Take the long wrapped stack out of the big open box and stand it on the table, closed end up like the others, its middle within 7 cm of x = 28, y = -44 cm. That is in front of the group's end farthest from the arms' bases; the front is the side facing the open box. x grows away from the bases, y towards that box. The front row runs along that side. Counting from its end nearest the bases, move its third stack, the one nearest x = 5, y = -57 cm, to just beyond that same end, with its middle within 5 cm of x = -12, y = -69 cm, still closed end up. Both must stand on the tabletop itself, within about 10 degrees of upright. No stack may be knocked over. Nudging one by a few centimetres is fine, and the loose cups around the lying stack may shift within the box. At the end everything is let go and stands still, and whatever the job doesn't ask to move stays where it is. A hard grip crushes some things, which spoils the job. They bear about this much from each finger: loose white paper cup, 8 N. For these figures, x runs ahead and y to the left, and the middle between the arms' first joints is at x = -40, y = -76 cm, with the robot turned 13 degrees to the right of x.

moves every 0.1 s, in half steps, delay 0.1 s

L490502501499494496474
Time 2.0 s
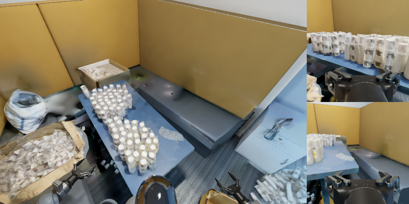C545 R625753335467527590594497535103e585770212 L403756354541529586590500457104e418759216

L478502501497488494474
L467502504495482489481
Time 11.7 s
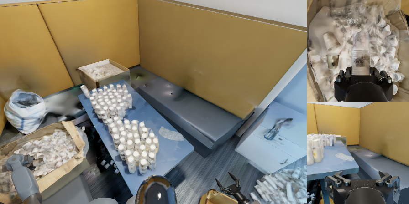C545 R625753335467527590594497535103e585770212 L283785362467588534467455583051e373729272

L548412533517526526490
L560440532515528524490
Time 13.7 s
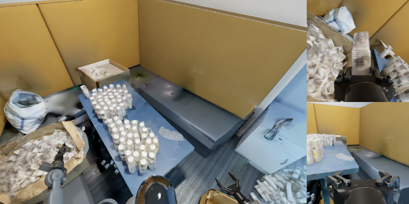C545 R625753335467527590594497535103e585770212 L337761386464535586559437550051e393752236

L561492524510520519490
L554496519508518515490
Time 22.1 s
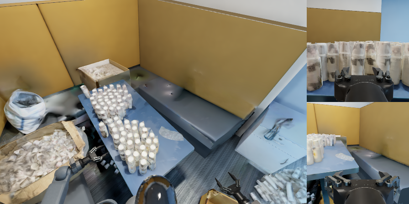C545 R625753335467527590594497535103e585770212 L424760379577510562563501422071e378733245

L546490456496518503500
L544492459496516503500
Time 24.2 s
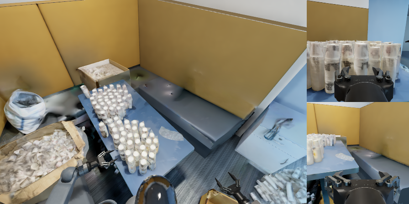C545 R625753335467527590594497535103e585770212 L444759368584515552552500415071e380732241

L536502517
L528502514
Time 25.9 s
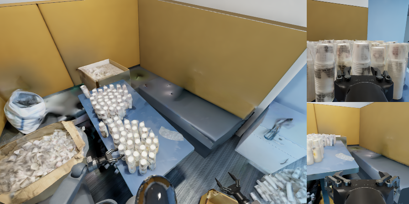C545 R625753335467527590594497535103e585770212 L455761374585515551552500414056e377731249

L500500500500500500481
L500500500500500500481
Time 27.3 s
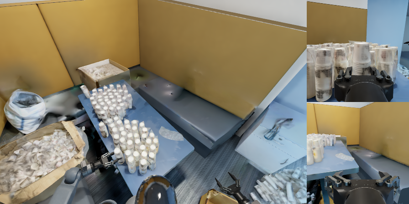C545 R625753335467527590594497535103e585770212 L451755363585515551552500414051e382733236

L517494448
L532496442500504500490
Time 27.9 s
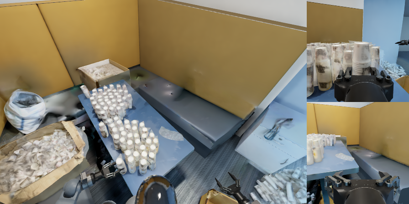C545 R625753335467527590594497535103e585770212 L458755345585515550551499414051e392731219

L533496464
L540500471e523502477
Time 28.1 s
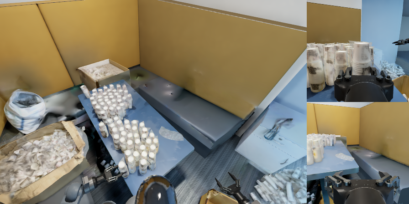C545 R625753335467527590594497535103e585770212 L463754340586515549550500413051e396730215

L555504467e530502472
L563500464
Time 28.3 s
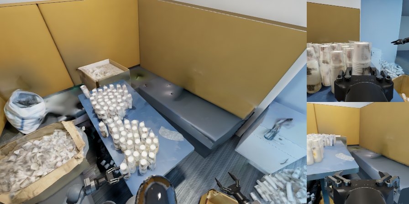C545 R625753335467527590594497535103e585770212 L467755337586515549550500413051e398730212

L557502477
L550506489
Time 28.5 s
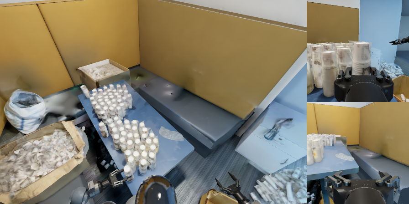C545 R625753335467527590594497535103e585770212 L473756334586515549550500413051e401730210

L543506494
L535504497
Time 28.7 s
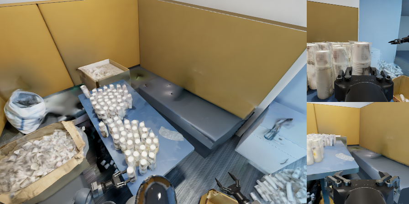C545 R625753335467527590594497535103e585770212 L477757333586515549549500413051e401730209

L520500499
L514502500
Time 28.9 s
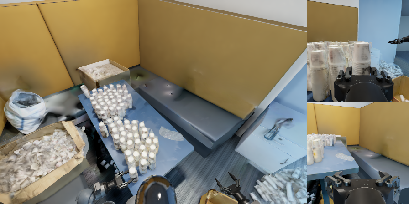C545 R625753335467527590594497535103e585770212 L481757333586515549549500413051e401731210

L514508502
L514506502
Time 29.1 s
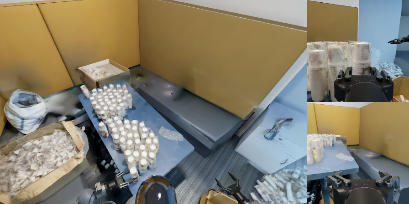C545 R625753335467527590594497535103e585770212 L481758333586515549549500413051e401731210

L512504504
L512506504
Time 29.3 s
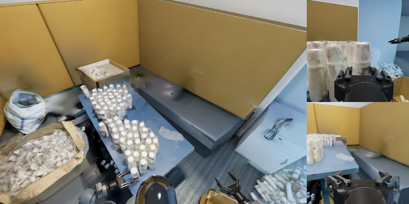C545 R625753335467527590594497535103e585770212 L483759333586515549549500413051e401732210

L510506503
L510506503
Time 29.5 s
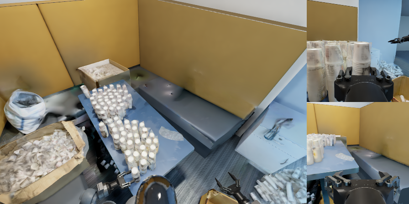C545 R625753335467527590594497535103e585770212 L484760334586515549549500413051e401732211

L508506503
L504502501
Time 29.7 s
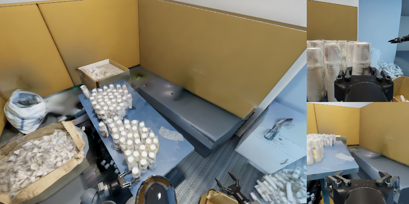C545 R625753335467527590594497535103e585770212 L485760334586515549549500413051e400733211

hold
hold
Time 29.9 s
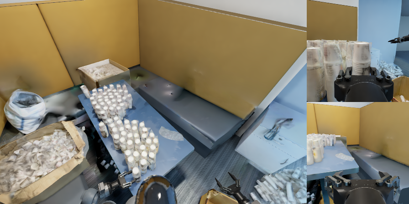C545 R625753335467527590594497535103e585770212 L485761334586515549549500413051e400733212

hold
L500500500500502500521
L500500500500502500521
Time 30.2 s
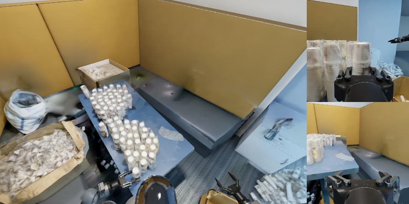C545 R625753335467527590594497535103e585770212 L485761334586515548549500413052e400733212

L500500502500500500517
L500498500500500500506
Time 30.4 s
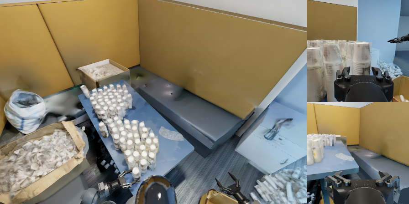C545 R625753335467527590594497535103e585770212 L485761334586515548549500413070e400733212

hold
hold
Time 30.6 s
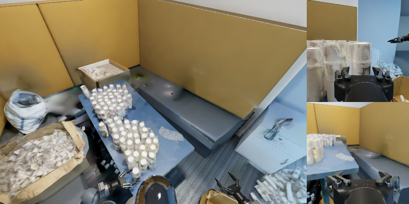C545 R625753335467527590594497535103e585770212 L485761334586515548549500413071e400733212

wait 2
L487498492
L474496486
L458494480
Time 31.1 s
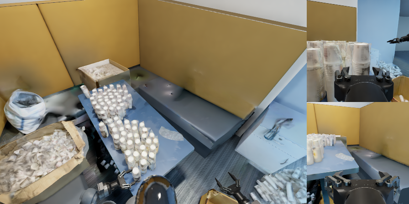C545 R625753335467527590594497535103e585770212 L483760333587514548548500412071e401732211

L449492475
L447488475
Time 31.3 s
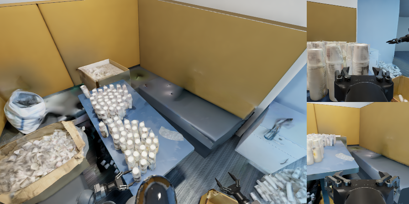C545 R625753335467527590594497535103e585770212 L479759330587514548548500412071e402729208

L453486478
L460486481
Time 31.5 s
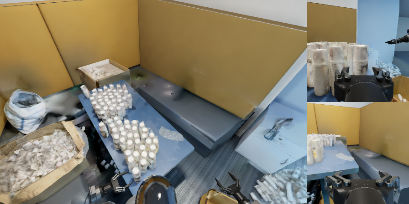C545 R625753335467527590594497535103e585770212 L474757328587514548548500412071e405726205

L477494491
L471478488
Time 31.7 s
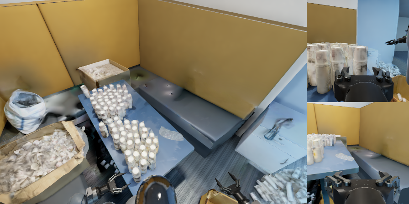C545 R625753335467527590594497535103e585770212 L470755326587515548548500413071e406724203

L459456478
L470474486
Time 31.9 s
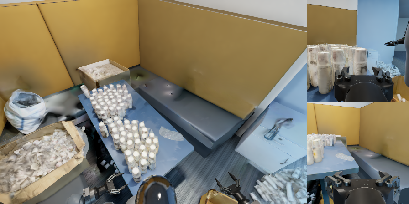C545 R625753335467527590594497535103e585770212 L468752324587514548548500412071e407722202

L488496496
hold
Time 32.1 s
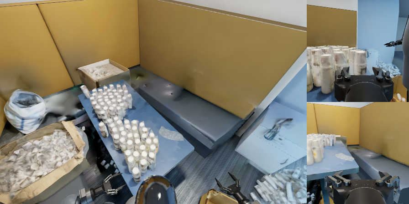C545 R625753335467527590594497535103e585770212 L466750323587514548548500413071e409720200

hold
hold
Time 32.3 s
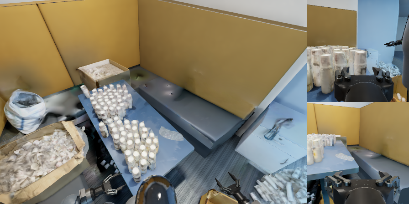C545 R625753335467527590594497535103e585770212 L465750323587515548548500412071e409720200

hold
hold
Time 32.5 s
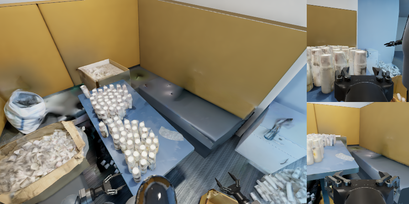C545 R625753335467527590594497535103e585770212 L465750323587515548548500413071e409720200

hold
hold
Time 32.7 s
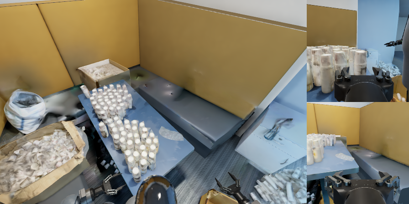C545 R625753335467527590594497535103e585770212 L465750323586515548549500413071e409720200

hold
hold
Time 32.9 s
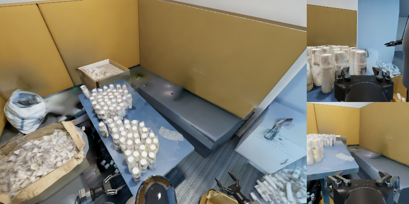C545 R625753335467527590594497535103e585770212 L465750323586515548549500413071e409720200

hold
hold
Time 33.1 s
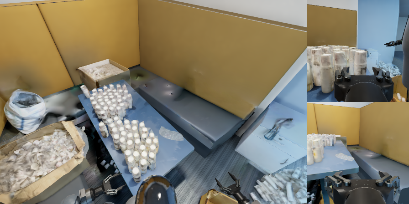C545 R625753335467527590594497535103e585770212 L465750323586515548549500413071e409720200

hold
hold
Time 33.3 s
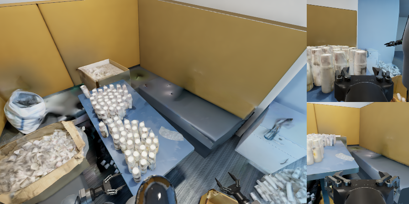C545 R625753335467527590594497535103e585770212 L465750323586515548549500413071e409720200

done
